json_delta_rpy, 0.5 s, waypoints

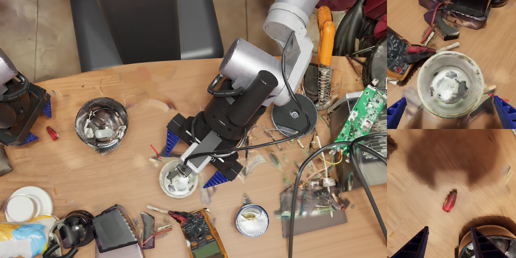R 245 -262 81, 0 0 -100, -78 62 0, 48. L 393 16 89, 38 -55 -75, -78 -63 6, 97. Camera 516 4 1047, -21 4 -98, 20 98 0

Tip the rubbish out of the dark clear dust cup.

{"right": {"position": {"x": -0.2, "y": -0.7, "z": 0.0}, "rotation": {"roll": -0.1, "pitch": 0.0, "yaw": -0.1}, "grip": 0.47}, "left": {"position": {"x": -10.4, "y": 19.9, "z": 47.9}, "rotation": {"roll": -11.2, "pitch": 30.5, "yaw": 33.0}, "grip": 0.89}}
